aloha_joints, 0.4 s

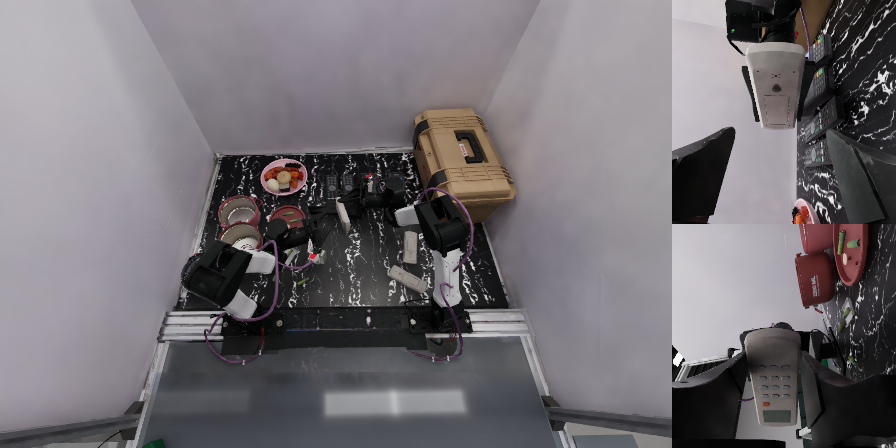R joints 20 122 62 56 -64 98, 370 9 142, 11 99 -7, -22 -4 -98, 49. L joints -25 89 22 64 46 81, 305 57 151, 33 -94 -4, -21 -3 -98, 92. Camera -179 32 952, 50 0 -86, -1 -100 0
[-0.441, 1.556, 0.379, 1.110, 0.804, 1.406, 1.00, 0.352, 2.130, 1.074, 0.971, -1.110, 1.717, 0.53]

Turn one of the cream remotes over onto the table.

[-0.441, 1.555, 0.379, 1.102, 0.804, 1.406, 1.00, 0.352, 2.123, 1.074, 0.969, -1.110, 1.717, 0.05]
